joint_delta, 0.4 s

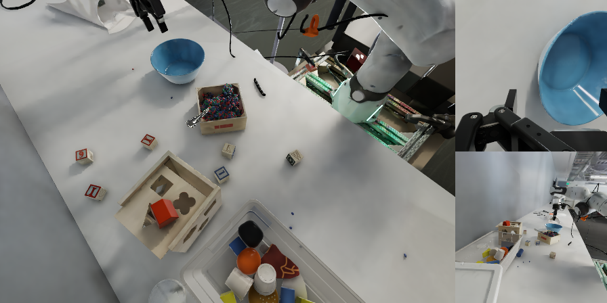R joints -49 65 -31 -28 38 69 -66, 560 419 109, -38 -2 -92, -92 -9 38, 88. Camera -69 680 542, 33 -30 -89, -66 -75 1

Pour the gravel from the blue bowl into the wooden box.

R493513499534501493505500
